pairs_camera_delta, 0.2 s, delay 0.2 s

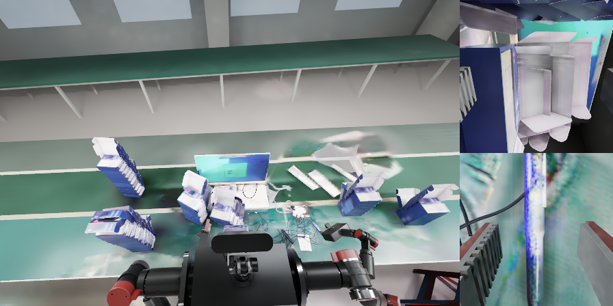R 630 522 1254, -17 33 93, 88 -37 29, 41. L -131 440 1163, 12 -75 65, -2 -66 -76, 69. Camera 1356, -3 -66 -75

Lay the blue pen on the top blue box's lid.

R: position x=-1 y=+3 z=+3 rotation rx=+0.0 ry=-0.2 rz=+0.1 grip=-1 | L: position x=+0 y=+0 z=+0 rotation rx=+0.1 ry=-0.1 rz=+0.0 grip=+1
